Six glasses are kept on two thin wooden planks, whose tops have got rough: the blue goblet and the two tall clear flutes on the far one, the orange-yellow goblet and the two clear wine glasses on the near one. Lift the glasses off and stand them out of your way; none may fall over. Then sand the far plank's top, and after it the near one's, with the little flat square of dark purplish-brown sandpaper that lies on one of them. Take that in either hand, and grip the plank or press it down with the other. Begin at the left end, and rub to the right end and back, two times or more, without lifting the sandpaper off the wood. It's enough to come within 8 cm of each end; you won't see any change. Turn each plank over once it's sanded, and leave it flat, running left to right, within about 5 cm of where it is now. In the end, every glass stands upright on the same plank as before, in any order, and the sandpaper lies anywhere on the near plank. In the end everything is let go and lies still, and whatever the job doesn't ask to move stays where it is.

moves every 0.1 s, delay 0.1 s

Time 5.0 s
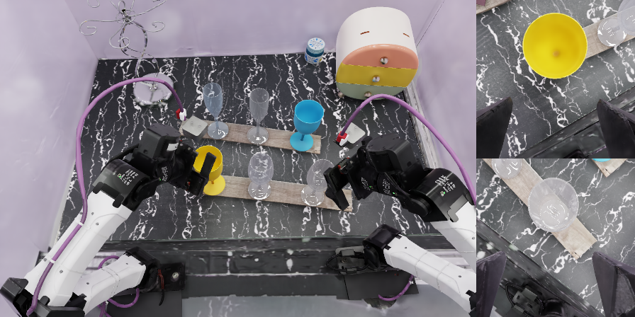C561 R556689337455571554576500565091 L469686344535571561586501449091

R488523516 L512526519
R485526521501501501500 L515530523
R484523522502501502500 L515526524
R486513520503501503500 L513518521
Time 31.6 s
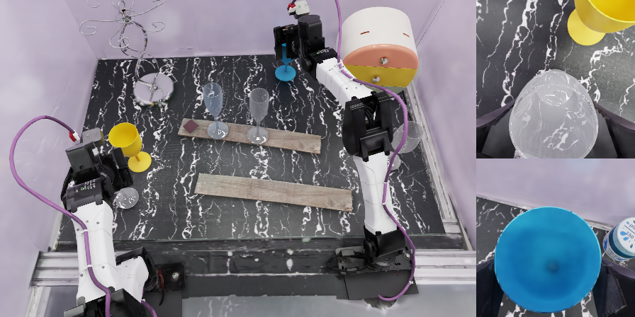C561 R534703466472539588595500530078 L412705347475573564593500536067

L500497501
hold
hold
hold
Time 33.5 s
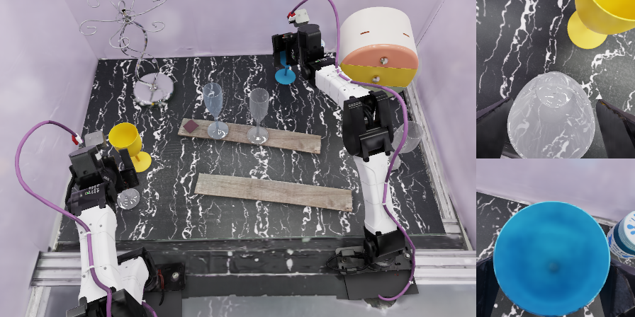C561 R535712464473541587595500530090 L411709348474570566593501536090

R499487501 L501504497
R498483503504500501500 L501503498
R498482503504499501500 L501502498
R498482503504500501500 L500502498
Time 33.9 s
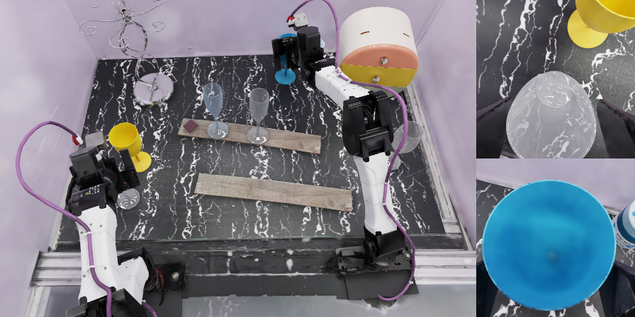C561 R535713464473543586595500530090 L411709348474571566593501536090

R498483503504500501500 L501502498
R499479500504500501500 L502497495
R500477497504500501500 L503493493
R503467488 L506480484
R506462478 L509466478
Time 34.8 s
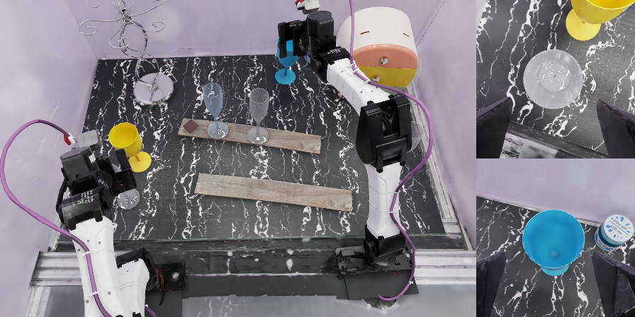C561 R538683454471533590595500530090 L415691339473567569593501536090

R491494443491494497500 L539465500500509498500
R485512447490493496500 L536482513500507497500
R476524451489491496500 L527491522501504498500
R477531464489492496500 L517491519
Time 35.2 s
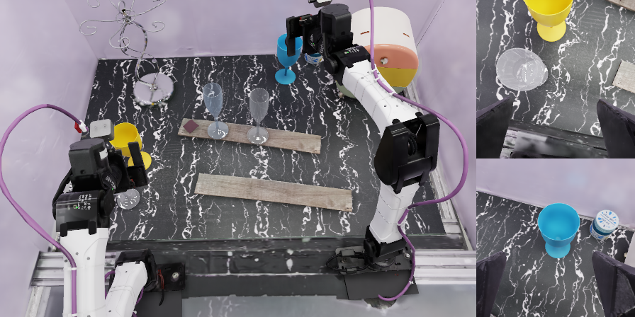C561 R539672439470533589595500532090 L427683341485567573598499521090

R478528465490492496500 L517484526506501499500
R480522463492492496500 L519476532511502499500
R478518456492491496500 L525472539514504499500
R479515463493492496500 L520473534513503499500
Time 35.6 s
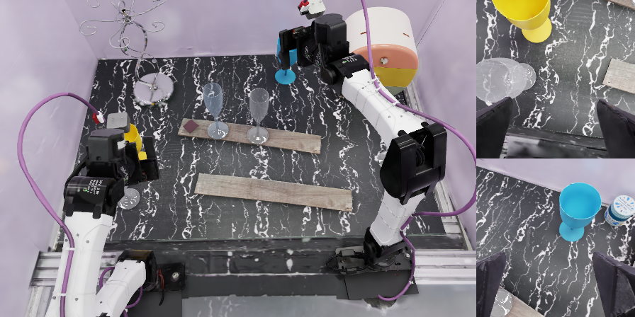C561 R534673429465538585592500538090 L434685347489568572599500515090

R479512464494492497500 L521473535513503498500
R480517463493492496500 L522471536513504498500
R479523457491492495500 L528469541514506498500
R481524464492493495500 L524470535513505497500
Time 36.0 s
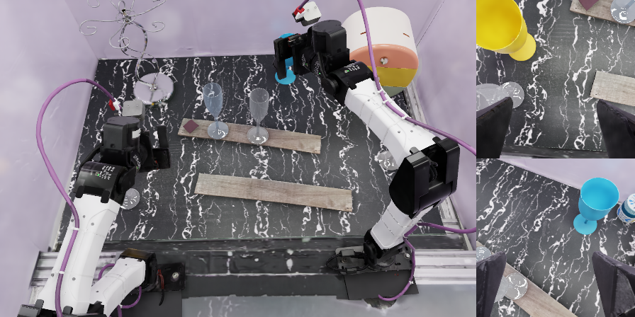C561 R529669417459538583590500544090 L441684355495566575600500507090

R481520464492493495500 L523470536514505497500
R482520464492493495500 L524471536513506498500
R480522459491493495500 L531467540515508497500
R483523466492494495500 L527468535513507498500
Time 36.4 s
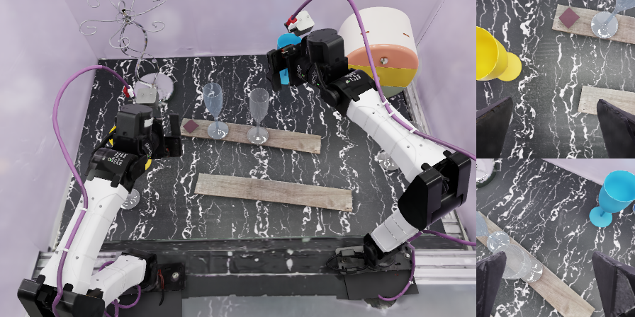C561 R523666404452540578585500552090 L449682366501561579600499500090

R486528470492494495500 L527469535513508498500
R489534474492495494500 L529468536513509497500
R487541473491494494500 L535467540514511497500
R488538478492495494500 L529470533512509497500
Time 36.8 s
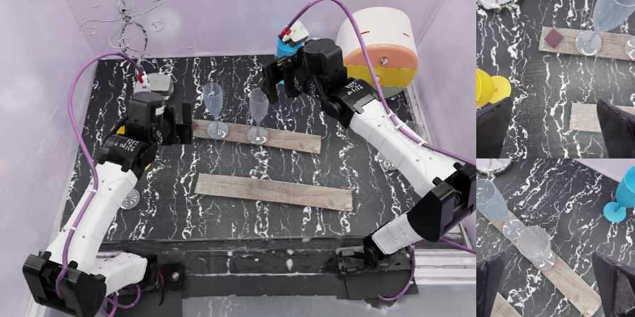C561 R519667395448542574582500558090 L455679375507557582600499493090

R491535486493496495500 L531470533513510497500
R495533494494498496500 L531469534513510497500
R496534497494498496500 L534467537514511497500
R495532498495498496500 L531469533513510497500
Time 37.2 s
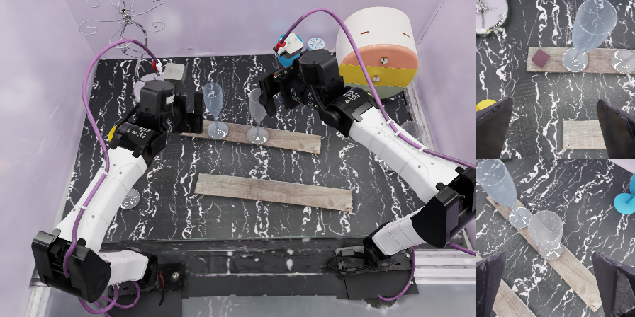C561 R518671391447545572580500560090 L462678382513554583599499485090

R494526500496498497500 L527476527512510497500
R493521501497498498500 L523478522512510497500
R493519501497498498500 L521480521512509496500
R493519501497498498500 L520483519511509497500
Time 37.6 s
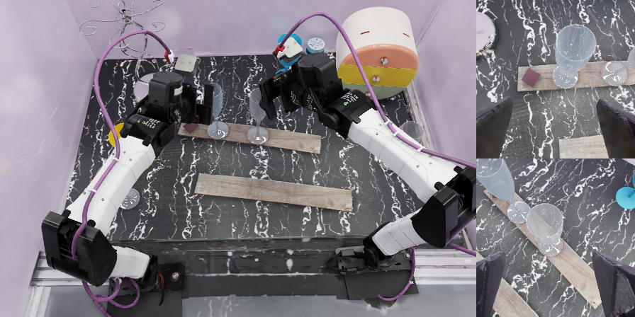C561 R519673391447546571580500560090 L468677390521548585597500476090

R494520501497498498500 L518486516510508497500
R494519501497498498500 L515488513508506498500
R494516501497498498500 L512493510507505498500
R495512501 L509498507505505498500
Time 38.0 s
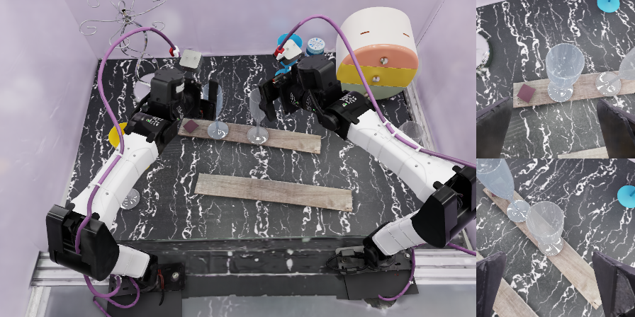C561 R518675391447547570580500560090 L471676393525544586596500472090

R496509501 L508502505505505498500
R498504500 L507502504504505499500
L507498504504504499500
L506493504504503498500
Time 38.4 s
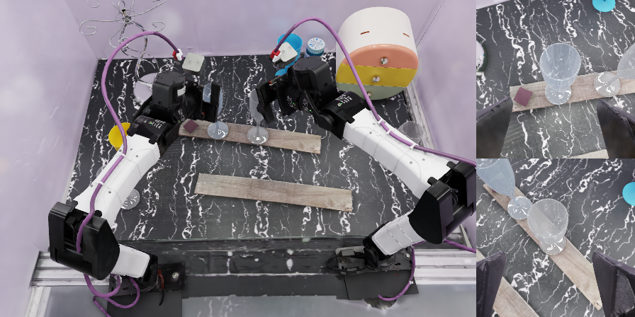C561 R517678391447549569579501561090 L472679393529543586595501468090

L505492504504502498500
L505494503503502498500
L504495503503501499500
L504496502
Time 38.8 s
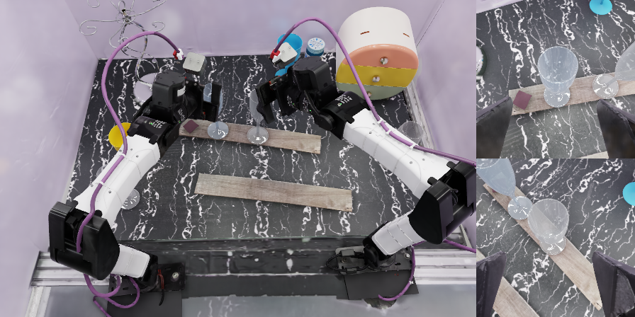C561 R517678391447549569579501561090 L473678394530540586594500467090

L502497501
hold
hold
hold
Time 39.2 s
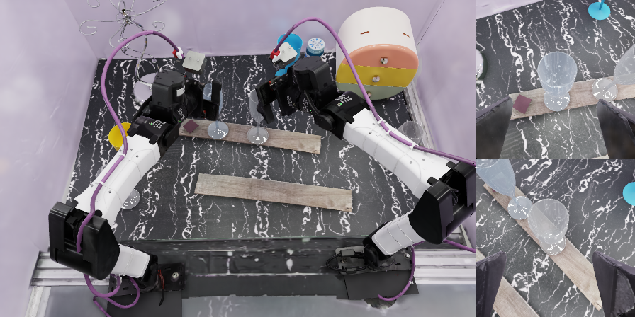C561 R517678391447549569579501561090 L473677394530539587594500467090

hold
R499504503 L501505503
R497508505 L502509505
R492519510 L505520512
R488528515 L507527517
R486535518 L509531520
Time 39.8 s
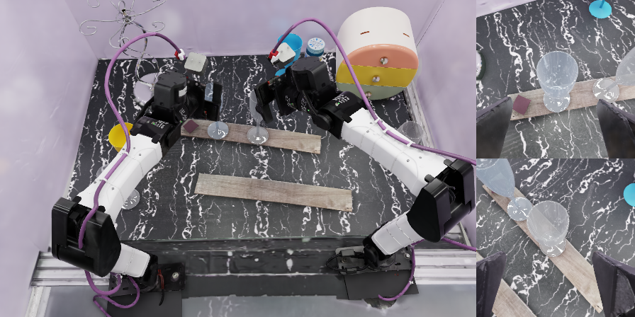C561 R515681393447549569579501561090 L474682397530540587594500467090

R485534518 L509528521
R488522514 L507516516
R489514512503500502500 L507509515504501498500
R491509511504500502500 L507504513504501498500
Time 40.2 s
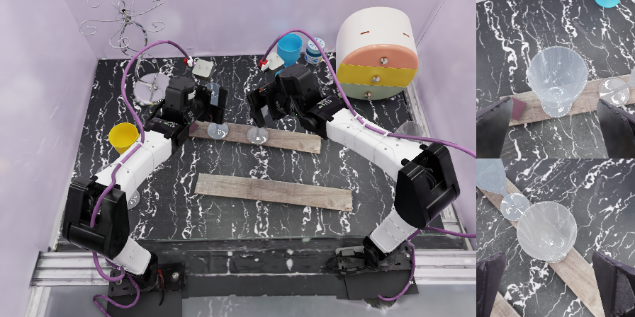C561 R512692397447552567579501562090 L476692401530542586594500467090

R492509511503500502500 L506505512503501499500
R494512509 L505508510
R495512507 L504507508
R497509505 L503503506
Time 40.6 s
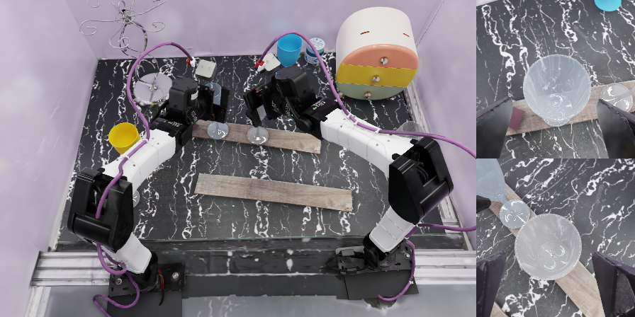C561 R509695399446550568579501562090 L477695405530541586594501467090

R497508505 L503503505
R497508505 L503504505
R497510505 L504506505
R497510504 L504506504
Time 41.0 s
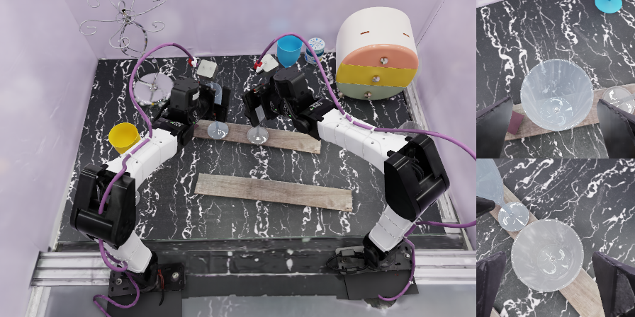C561 R508696401446549568578501562090 L478696406530540587594501467090

R498508502 L503504502
R499505501 L502501501
R500503500 L502499500
R501503501 L502499500
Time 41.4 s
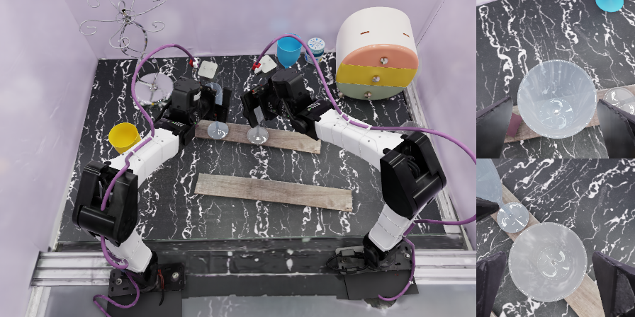C561 R508697401446549568578501562090 L478697407530540587594501467090

R501504500
R501504500
R501503500
hold
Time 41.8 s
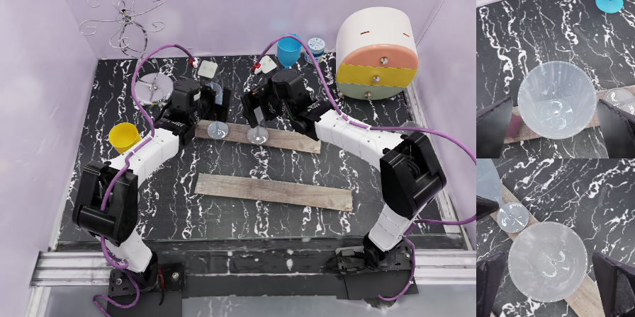C561 R508698401446549568578501562090 L478697407530539587594501467090

hold
hold
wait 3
R501501501500501500460 L500500500500500500460
R500501500500500500460 L500500500500500500460
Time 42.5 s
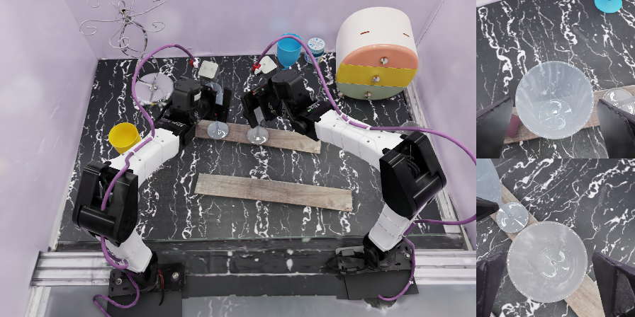C561 R508698401446549568579500562081 L478697407531539587594501466081

R500500500500500500460 L500500500500500500461
R500500500500500500489 L500500500500500500489
R500501500500500500490 L500500500500500500491
R500501500500500500490 L500500501500500500491
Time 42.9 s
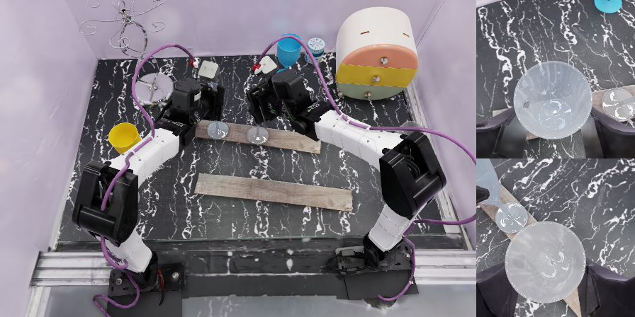C561 R508698401446549569579500562052 L478697407531539587594501466051

L500500500500500500491
R500495500501500501490 L500495500502500499490
R500489500502500502490 L500489501503500498490
R500473500503500503490 L500473501504500498490
R500457500505500503490 L500456500505500498490
R504437505504501503490 L504436506505500498490
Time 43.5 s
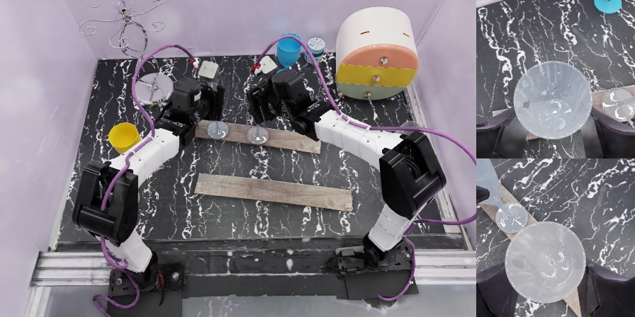C561 R508698401446549568579500562052 L478697407531540586594501466051

R509417510505503503490 L508416512506500497490
R508421511506503505490 L507423511506500497490
R519439518506505504490 L512447517504500498490
R531467523503508502490 L516483521499501500490
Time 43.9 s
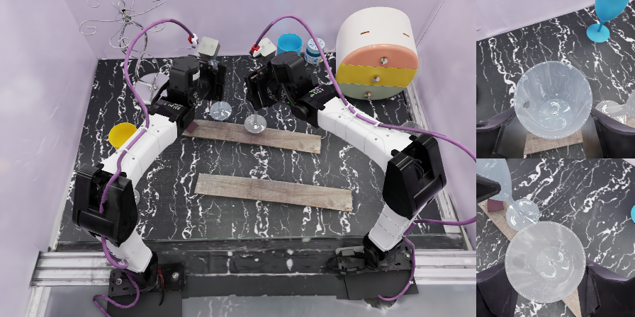C561 R506682404445545570579500561052 L481675412533531589594500465051

R541477531501510501490 L522498530496501501490
R531474528503508502490 L517499525497500501490
R527474530504507503490 L517493525499500500490
R525479531504507502490 L517486526
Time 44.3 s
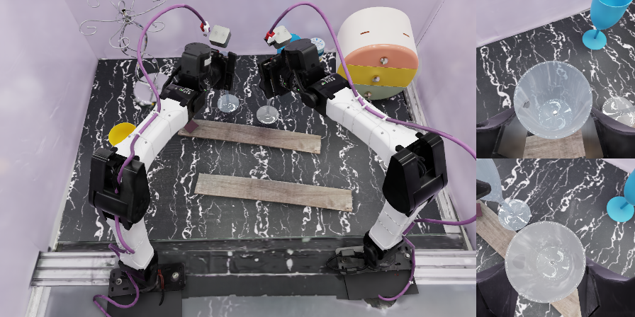C561 R518682412454548575585500553052 L488681420534537586593500463051

R530482536504508502490 L522481535503501498490
R526481531504507502490 L518484528503500499490
R528481532504508502490 L517491527501501499490
R528479532505507503490 L517493527
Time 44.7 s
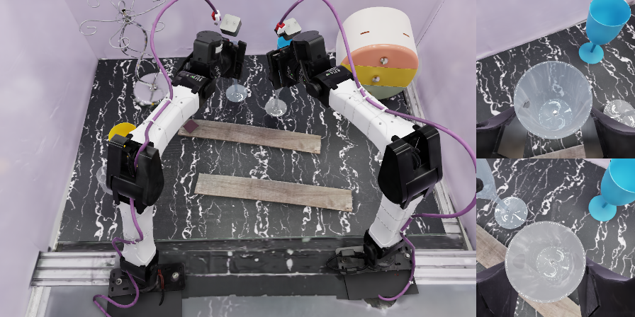C561 R524684419459549577588500547052 L494680429535535587593500462051

R531478537506509503490 L522489534
R526479530506507503490 L517489525
R524488529505507502490 L515502519499500500490
R520493526505506502490 L511510515498500501490
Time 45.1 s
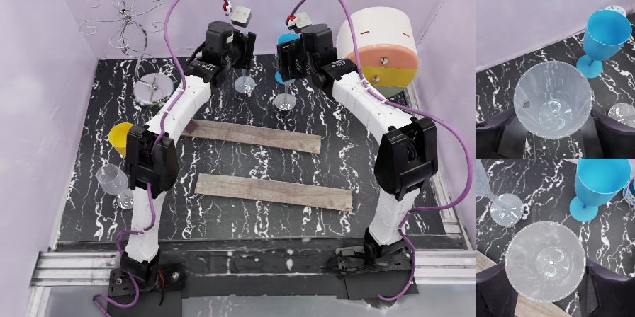C561 R532687428466551579592500539052 L501683439537536586592500461051

R519495527506506502490 L511509518
R516496524506505502490 L507512514499500500490
R513494520506504503490 L503511507
R509493515506503503490 L501504502500499500490
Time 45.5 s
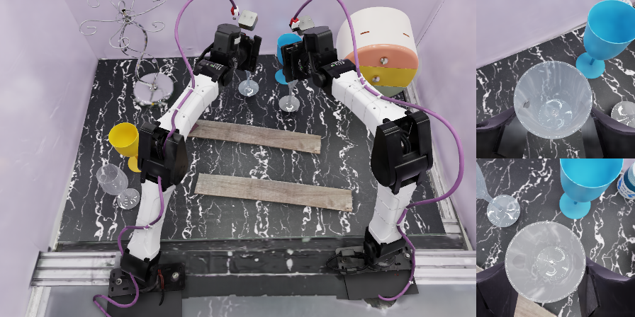C561 R535694432469553579593500536052 L504693444536540584592500460051

R506494511506502502490 L500496502
R507497509505502502490 L500496502502500499490
R507497509504502502490 L500498502
R507495509504502502490 L500500502501499499490
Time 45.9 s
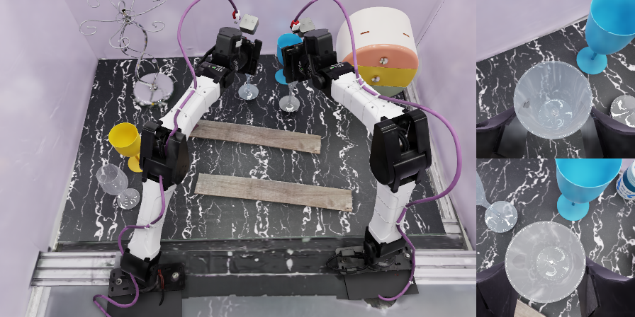C561 R535697433469552579593500536052 L504695444536540584592500460051

R507494509504502502490 L500500502
R507494509505502502490 L500501502
R507494508504502502490 L500502502
R507492508504502502490 L500499502
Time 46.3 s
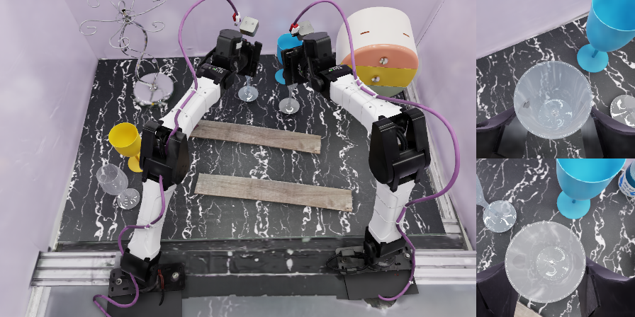C561 R535699433469553579593500536052 L504698444536542583592500460051

R507489509504502502490 L500494503
R507486508505502502490 L500490503503499499490
R507486508505502502490 L500490503503499499490
R507486508505502502490 L500490503
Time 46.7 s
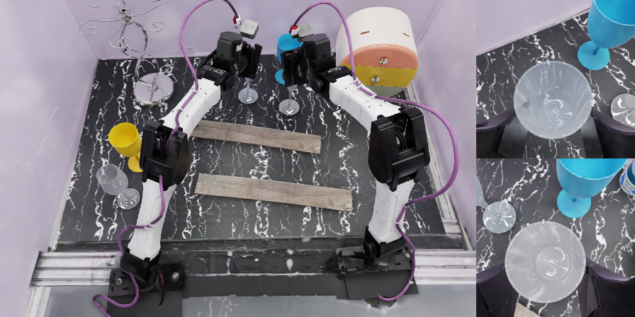C561 R535700433469553579593500536052 L504698444536542583592500460051

R507485508505502502490 L500490503
R506486507504502502490 L500491503
R504488505503501502490 L500491502
R501489503 L500491502
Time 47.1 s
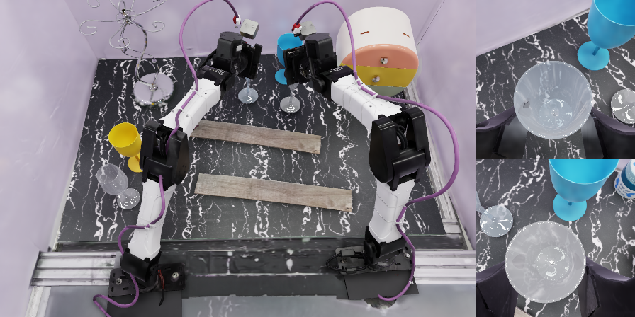C561 R537699435470551581594500535052 L504698444536541584592500460051

R499490501 L500492502
R498491501 L500493501
R498491501 L500493501
R498491501 L500493501
R498491501 L500494501
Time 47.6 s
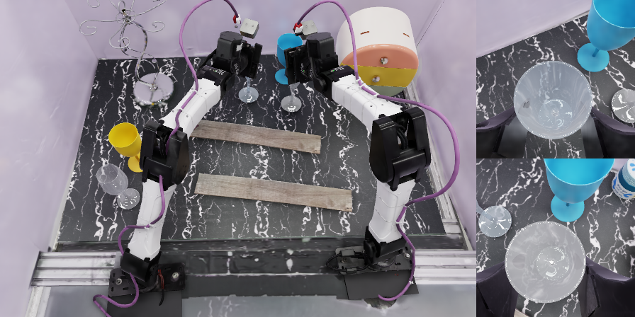C561 R537699435470551581594500534052 L504697444536540584592500460051

R498491501 L499495501
R498493500 L499498500
R499495500
R500498499
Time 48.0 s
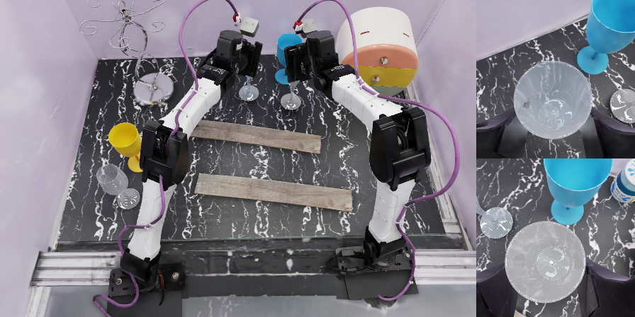C561 R537697435470550582594500534052 L504696444536540584592500460051

R500498499
R500498499
R500498499
R500498499
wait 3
R500502498 L499503499
R501505497 L499506498
R501510496 L498510497
R502514494 L497515495
R502519493 L497516493
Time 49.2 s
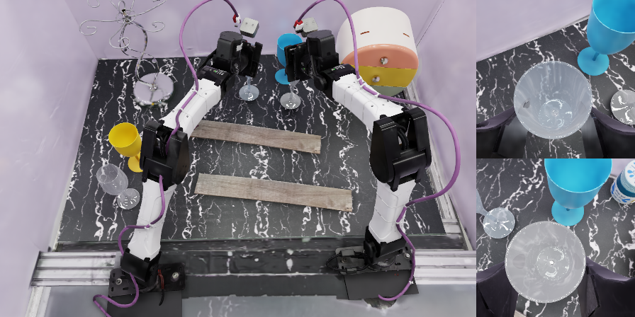C561 R537696435470549582594500534052 L504700444536540584592501460051

R502523493 L497509494
R501519495 L497508493
R501514497 L497508494
R501510498 L497508494
